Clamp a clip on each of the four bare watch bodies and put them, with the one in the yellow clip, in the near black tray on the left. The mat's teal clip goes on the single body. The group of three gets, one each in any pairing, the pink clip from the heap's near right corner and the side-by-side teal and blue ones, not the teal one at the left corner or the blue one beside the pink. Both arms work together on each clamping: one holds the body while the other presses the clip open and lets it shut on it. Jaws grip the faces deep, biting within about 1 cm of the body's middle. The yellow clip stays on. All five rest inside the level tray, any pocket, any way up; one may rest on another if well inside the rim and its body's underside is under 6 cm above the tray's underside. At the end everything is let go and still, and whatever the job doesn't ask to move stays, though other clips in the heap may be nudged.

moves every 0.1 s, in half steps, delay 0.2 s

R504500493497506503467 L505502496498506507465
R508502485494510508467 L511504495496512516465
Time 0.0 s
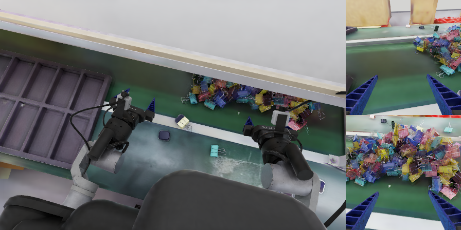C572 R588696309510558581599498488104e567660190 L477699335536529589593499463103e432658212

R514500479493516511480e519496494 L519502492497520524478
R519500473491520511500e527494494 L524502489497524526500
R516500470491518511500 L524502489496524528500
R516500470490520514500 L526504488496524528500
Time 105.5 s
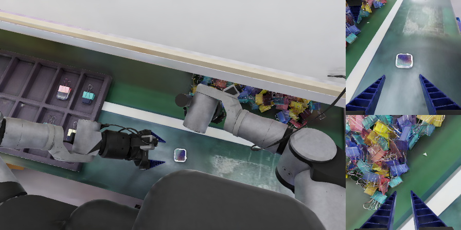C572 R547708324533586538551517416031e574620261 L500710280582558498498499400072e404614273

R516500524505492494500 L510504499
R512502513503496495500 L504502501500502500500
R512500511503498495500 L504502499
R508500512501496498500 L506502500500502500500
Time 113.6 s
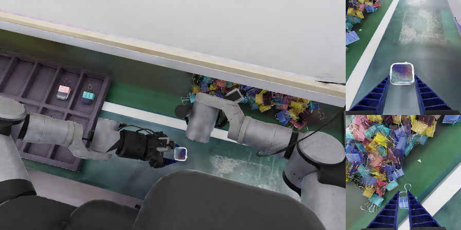C572 R551704321538582542552518417018e578621260 L513711279582557493492500400050e412619278

R511502432497520509490
R510500430497520509490e530518474
R508502431497520509490
R509502433499520509490 L506500498
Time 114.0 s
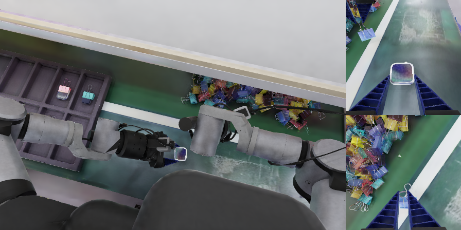C572 R553704307539585535537520409018e585623256 L513711279582557493492500400050e412619278

R511502432498518507490 L511502495
R511502432496518507490 L519502488
R509502433497520509490e529492485 L522502483
R509502433497520509490e529488487 L528502483
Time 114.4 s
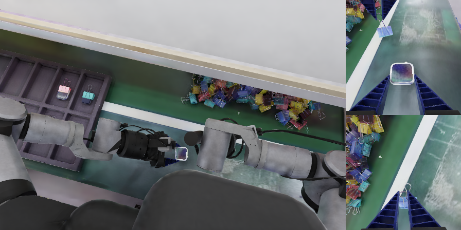C572 R556704291538589526520520404018e592626250 L514712279582557494492500400050e413620278

R511500434496518507490 L530502482
R511504432496520507490 L532502480
R510508436497520509490 L530502481
R506520456499518509490e518490490 L532504482
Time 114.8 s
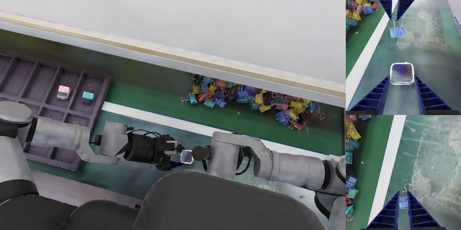C572 R558704279536591519505519402018e597625247 L519712276582557494492500400050e414624277

R501530477498516507490e509488501 L533506484
R503530491498510507490 L528508487
R505530496498508513490 L524508491
R504526499500504519490 L523510493
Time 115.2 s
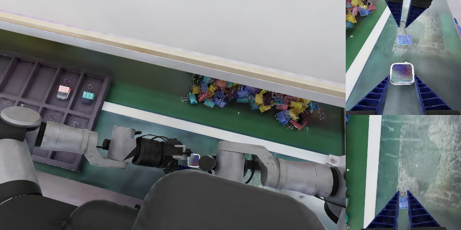C572 R559708270532594513489517402018e602625243 L526713273582557493492500400050e417629276

R502520499501502523490 L521510494
R501518498501500525490 L520512496
R503520495501500525490 L520512496
R504514493500502515490 L511510497
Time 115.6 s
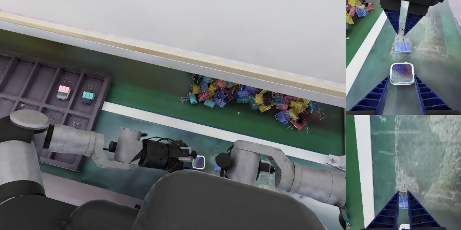C572 R559713270518598513485516402018e608623236 L530715272582557494492500400050e420632275

R504512493500502513490 L510508497
R502514493500500515490 L512508498
R502516493498502515490 L514508498
R504514493499502509490 L508506498
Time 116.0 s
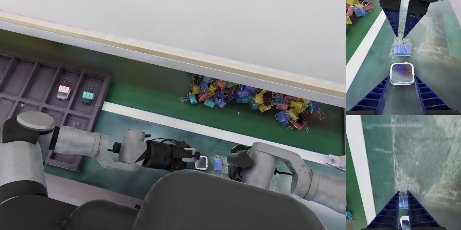C572 R559715270505599515483515403018e614621230 L533716271582557494492500400050e423634275

R504514493499502511490 L508506498
R504518493498500515490 L512508498
R506516492498502513490 L510506497
R506512492 L504504499
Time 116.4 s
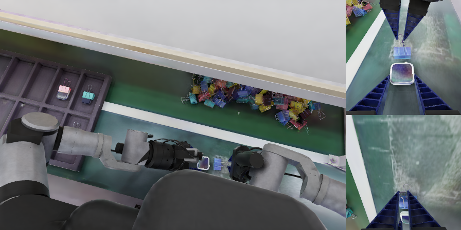C572 R559716270495599515482514403018e616619226 L535717271582557494492500400050e424636275

R506510492 L502502499
R506510492
R506510492 L503500497
R506510492 L503500497
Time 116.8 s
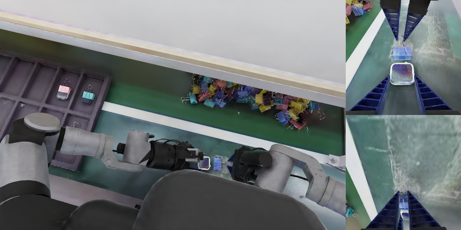C572 R559717270491598516481514403018e618618224 L535718271582557494492500400050e425636275

R506510492
R506508492
R506508492
R506508492
R506508492 L508500500
R506508492 L517500501499500502490
R506508492 L521500502
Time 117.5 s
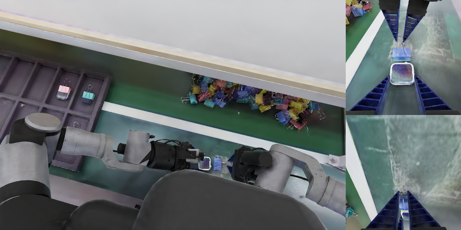C572 R559717270491598515481513403018e618618224 L536718271582557494492500400050e425636275

R506508492 L519500500
R506508492 L516500499
R506508492 L517500501
R506508492 L513500502
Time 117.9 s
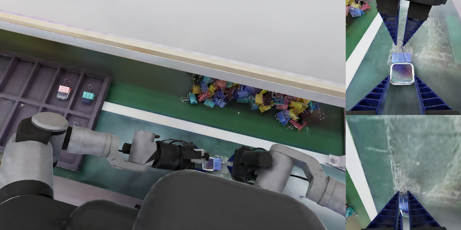C572 R559717270491598515481513403018e618618224 L540718271581558493492499400050e429638275

R506508492 L511500501
R506508492 L513498502
R506508492 L515498500
R506508492 L507500502
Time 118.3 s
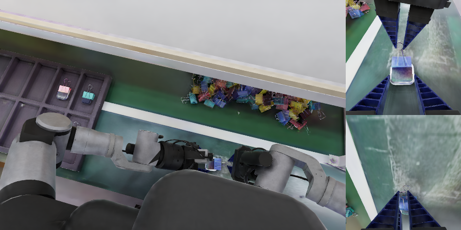C572 R559717270491598515481513403018e618618224 L542718270581558493492499400050e431638275

R506508492
R506508492
R506508492
R506508492
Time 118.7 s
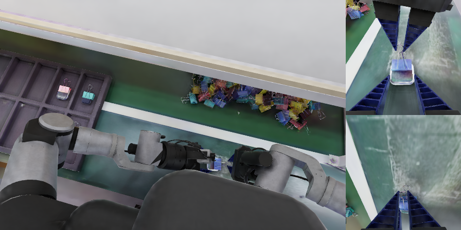C572 R559717270491598515481513403018e617619224 L544718270581558493492499400050e432639275

R506508492
R506508492
R506508492
R503506491497500490490
R501504491497500482490
R500504492496500478490
R498504492496500478490 L500502500
R496502493497498478490
R495502491498498480490
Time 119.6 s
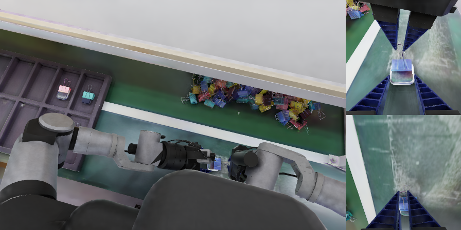C572 R559716270503599514481514403018e614621229 L544718271581558493492499400050e432639275

R493502492497498482517
R493502492495498485517 L501502498
R495504491498500492513
hold
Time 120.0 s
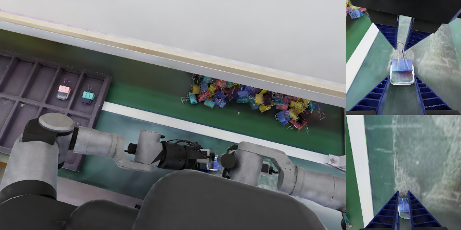C572 R558716270517598513484516403026e608625235 L544719271581558493492500400050e432639275

R496484495 L498500501
R491466492 L496498499
R518450499500498500527 L484480501
R548442498500498500527e542462473 L470464505
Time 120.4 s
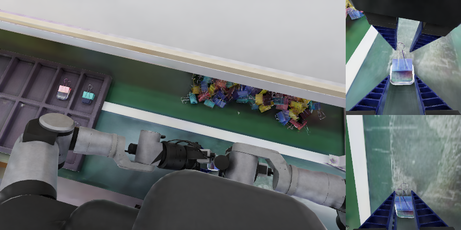C572 R557714269519597512484515402033e607625236 L544718270581558493492499400050e431639275

R545450497502500499515e537468470 L456458507500496500490
R526464490 L446460508500494500490
R520472490 L444466507500494500490
R520472490 L440476510500490500490
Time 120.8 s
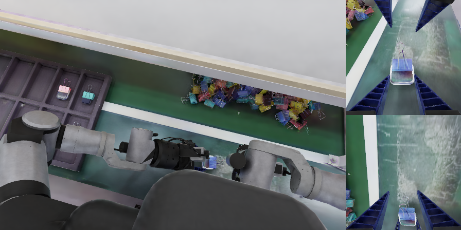C572 R565703268519597513485516402059e613618233 L537712272581558495494499400050e424635275

R517470487 L435486512498486501490
R517470487 L429494513497484503490
R510482493 L459496508498490501490
R510482493 L459494508500490500490e464494463
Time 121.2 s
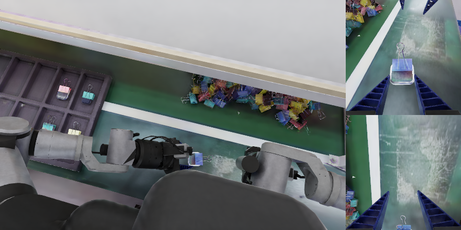C572 R569697265519597512485515402060e617613229 L523708274581559501502499400050e411630269

R513474488 L443490513500486500490
R517470488 L427496514497482503490
R511482495 L458494506498490501490
R507486496 L458494506500492500490
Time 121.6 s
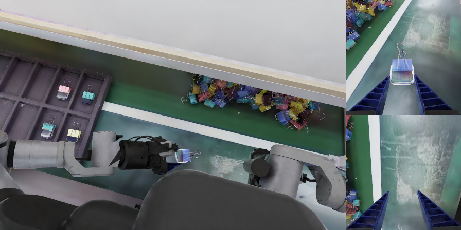C572 R572692263519597512485515402060e620608226 L512707276580560508511498401050e402627262

R508484491 L443490513500488500490
R510480493 L427496516499484502490
R505488496 L459494508500490500490
R500496500 L456496507498490501490
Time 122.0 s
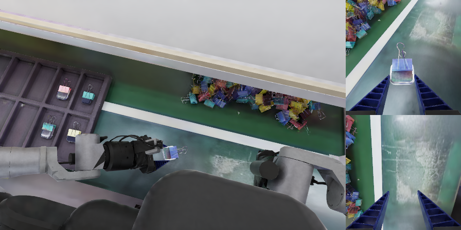C572 R574689261519597512485515402060e622605224 L501705279578560514520497402050e395622255

L443492511498486501490
L427494514499484504490
L459494508500492500490
L457496509500492500490
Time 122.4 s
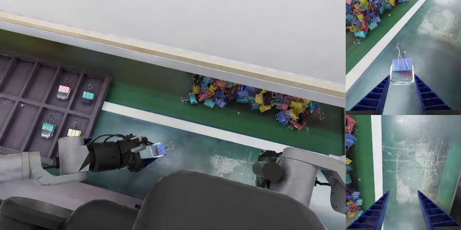C572 R575688261519597513485516402060e622603223 L490704281576561521529497404050e390616249

L439494512499486502490
L425498514499482504490
L459496508500490500490
L456498507498492501490
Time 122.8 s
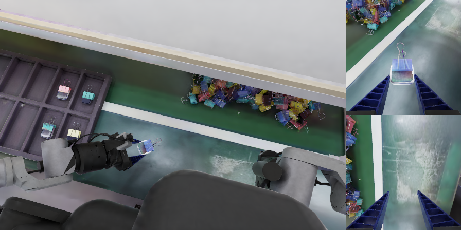C572 R575688261519597513485516402060e622603223 L480704283574562526536496407050e387611244

L438496515499488502490
L423498515499484504490
L454498508498490501490
L454500508498490501490
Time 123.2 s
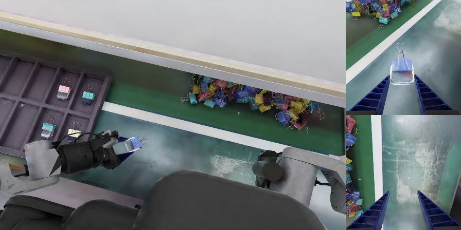C572 R575688261519597513485516402060e622603223 L468702286571563533545496411050e384605239

L440498514501486502490
L425500514499484504490e496462501
L454500508499490502490e500472513
L454502506499490502490
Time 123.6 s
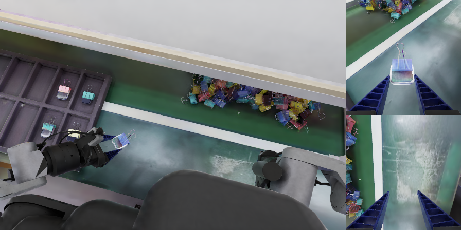C572 R575688261519597513485516402060e622603223 L456702288567563539553496415050e383600236

L441500512498486501490
L425502514499484502490
L453500510499492502490
L452502508499490502490
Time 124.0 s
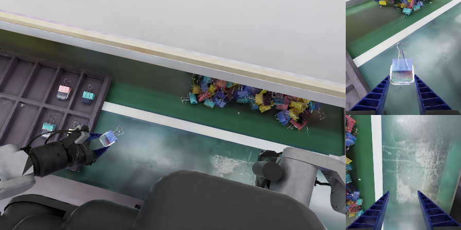C572 R575688261519597513485516402060e622603223 L447702290563564543559496419050e383595237

L439500512501486502490
L426502512499484502490
L455500510499492502490
L455502510499492502490
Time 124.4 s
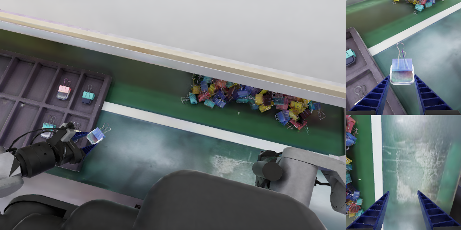C572 R575688261519597513485516402060e622603223 L434702292558565549567496426050e383592237

L439502512498486501490
L424504513499484502490
L452504506499490502490
L452504506499490502490
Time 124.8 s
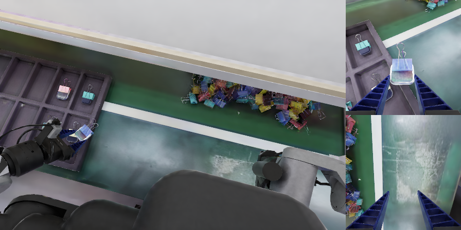C572 R575688261519597513485516402060e622603223 L423702295553566553573496432050e383590238

L438502510499486502490
L424504513499484502490e502496512
L454502508499492502490e502498512
L455500510499492502490
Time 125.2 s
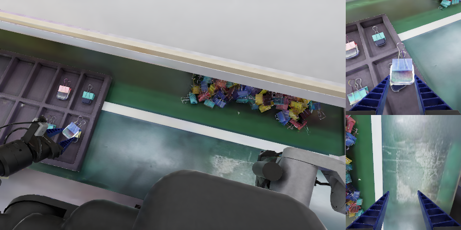C572 R575688261519597513485516402060e622603223 L411703297547567557579496439050e383589238

L440500514501486502490
L427504514499484502490
L457502509498492501490
L457500511501492502490
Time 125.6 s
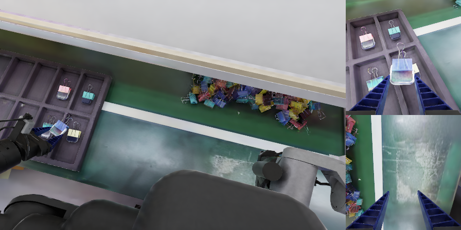C572 R575688261519597513485516402060e622603223 L399703299541568561585497447050e383590239

L441502512501486502490
L427504514499484502490
L455500510501492502490
L455500511501492502490
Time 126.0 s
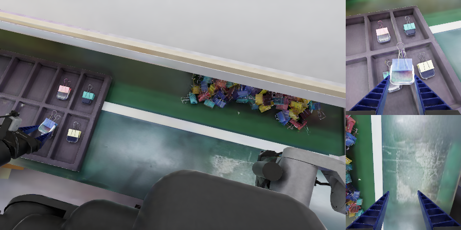C572 R575688261519597513485516402060e622603223 L390703301536569563588497453050e383591239

L441502512498486501490
L427502516499486502490
L457500509501492502490
L461500508501492502490
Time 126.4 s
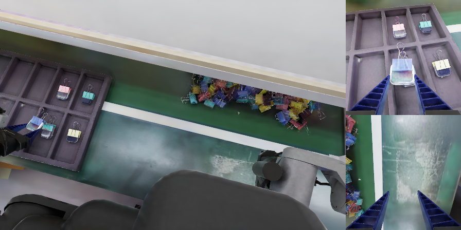C572 R575688261519597513485516402060e622603223 L377704304529570566593497462050e383594238

L455502510501490502490
L451502511501490502490
L463500509500492500490
L469500507499494502490
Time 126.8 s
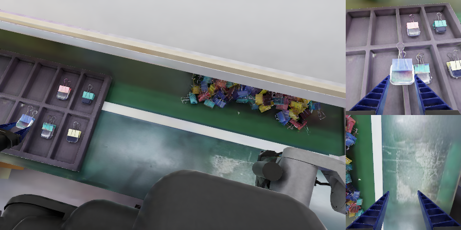C572 R575688261519597513485516402060e622603223 L367704305523570567595498469050e383598238

L480500504
L484502503500496500490
L484502503
L487500504500498500490e502504514
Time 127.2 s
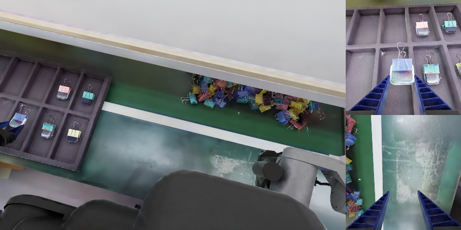C572 R575688261519597513485516402060e622603223 L362704307520571568596499473050e383600239

L487500504e503500516
L486500502499498502490
L485498505
L490498503
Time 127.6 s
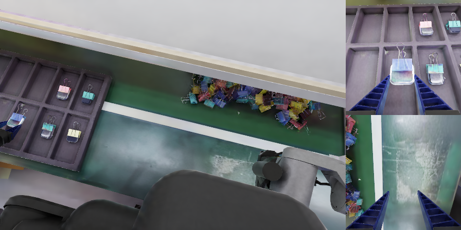C572 R575688261519597513485516402060e622603223 L359704307519571568597499475050e384601241

L494498502
hold
hold
hold
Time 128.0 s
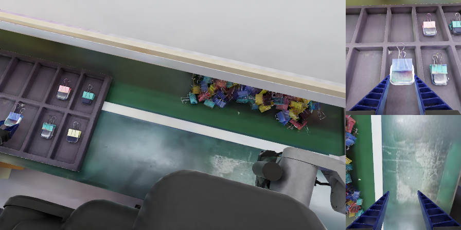C572 R575688261519597513485516402060e622603223 L357704308517571568597500476050e384602241

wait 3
L501514502
L499528502500498500490
L499532502
L497532503
L496530501
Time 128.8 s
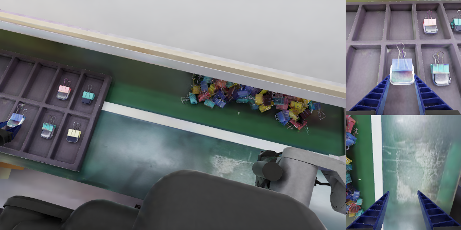C572 R575688261519597513485516402060e622603223 L357708308517571568597499476050e385606241

L498528501
L497522503
L499516502
L497506503500500500514
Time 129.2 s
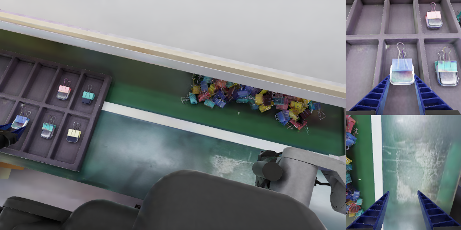C572 R575688261519597513485516402060e622603223 L357714308517571568597499477050e387613241

L498502501500500500506
hold
hold
hold
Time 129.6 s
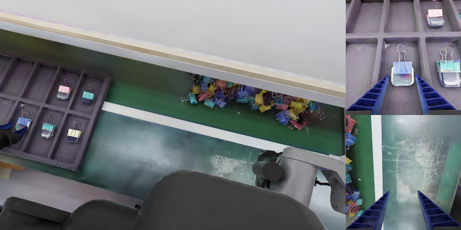C572 R575688261519597513485516402060e622603223 L357716308517571568597499476057e388617242

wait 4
L500486500
L500470500
L498452501e485436511
L501446498e488428514
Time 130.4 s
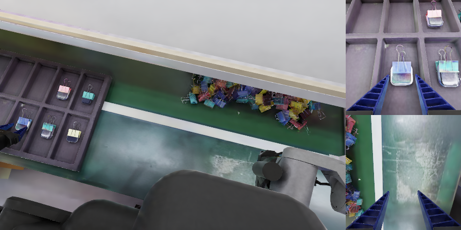C572 R575688261519597513485516402060e622603223 L357714308517571568597499477056e387614242

L505454494
L503464495
L501480498
L500492500
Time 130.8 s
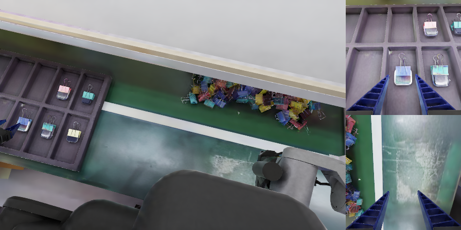C572 R575688261519597513485516402060e622603223 L357705308517571569597499477056e385602243

hold
hold
hold
hold
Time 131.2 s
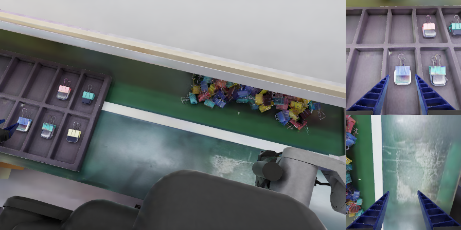C572 R575688261519597513485516402060e622603223 L357703308517571568597499477056e384600243

hold
hold
hold
hold
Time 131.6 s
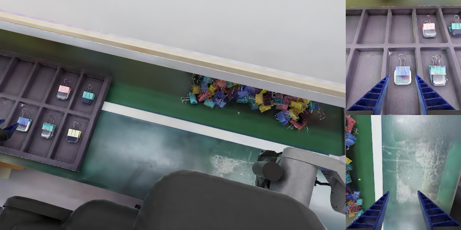C572 R575688261519597513485516402060e622603223 L357702308517571568597499477056e384600243

hold
hold
hold
hold
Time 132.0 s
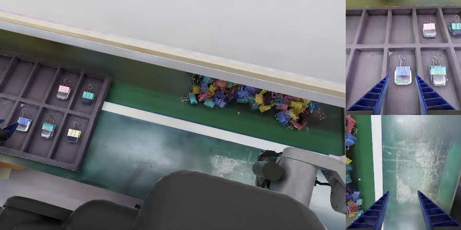C572 R575688261519597513485516402060e622603223 L357702308517571568597499477056e384599243

hold
hold
hold
hold
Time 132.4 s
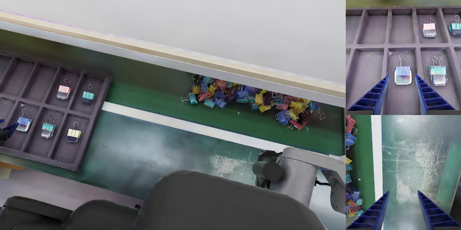C572 R575688261519597513485516402060e622603223 L357702308517571568597499477056e384599243

done
